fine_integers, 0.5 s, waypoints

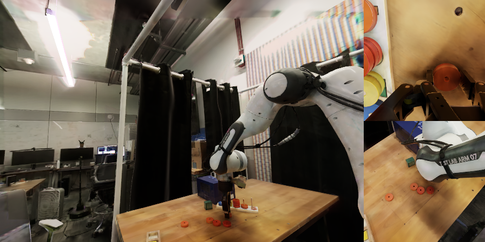R 564 -8 12, 0 0 -100, -67 74 0, 36. Camera -84 503 379, 90 -40 14, -40 -92 -5
56419,-825,1194,11312,-29308,-17,3591

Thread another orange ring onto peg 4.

56304,-4218,6291,11302,-29305,-21,29
